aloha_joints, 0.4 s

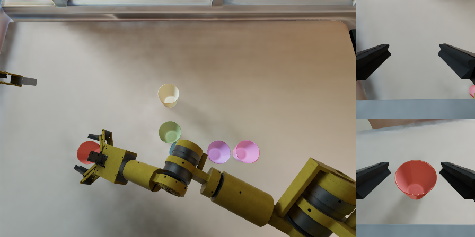R joints -38 108 37 -44 44 37 -16, 391 303 88, 23 79 -56, 96 -29 0, 90. L joints 17 48 -47 -74 -57 101 -19, 618 505 151, 34 -8 -94, -24 -97 0, 89. Camera 334 -10 703, 26 1 -96, 1 -100 -1
[0.292, 0.846, -0.818, -1.288, -0.990, 1.761, -0.325, 0.98, -0.669, 1.879, 0.653, -0.770, 0.765, 0.654, -0.285, 0.99]

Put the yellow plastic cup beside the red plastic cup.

[0.292, 0.846, -0.818, -1.288, -0.990, 1.761, -0.325, 1.00, -0.640, 1.869, 0.650, -0.830, 0.742, 0.710, -0.226, 1.00]
